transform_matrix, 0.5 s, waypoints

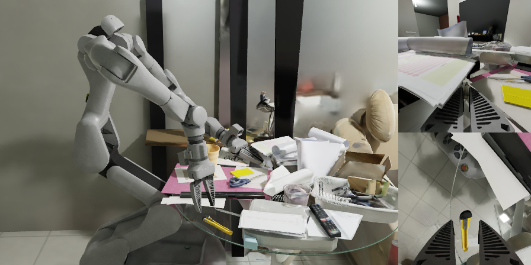R 416 -342 61, 16 -14 -98, 66 75 0, 56. L 626 175 21, 75 -60 -29, -63 -78 0, 12. Camera 541 -1764 865, -10 93 -34, 99 10 0
right matrix: -0.734 0.660 0.158 0.416 0.647 0.751 -0.135 -0.342 -0.208 0.003 -0.978 0.061; gripper: 0.056
left matrix: 0.225 -0.625 0.747 0.626 -0.178 -0.780 -0.599 0.175 0.958 0.001 -0.287 0.021; gripper: 0.012

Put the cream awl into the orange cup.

left matrix: 0.262 -0.653 0.711 0.568 -0.230 -0.757 -0.611 0.147 0.937 -0.003 -0.348 0.058; gripper: 0.000
